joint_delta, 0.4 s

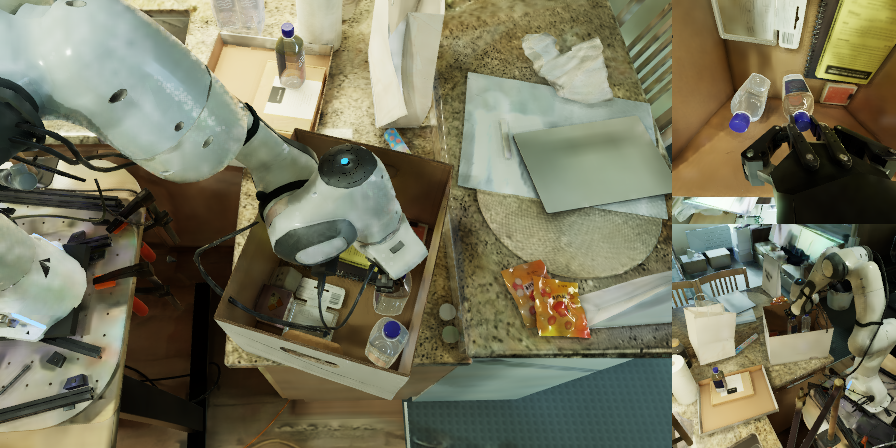R joints -3 31 0 -123 -18 171 29, 636 -22 173, 29 -7 -95, 24 97 0, 30. Camera 499 -314 976, 3 45 -89, 100 -7 1

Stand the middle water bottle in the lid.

R465376543447529424466470
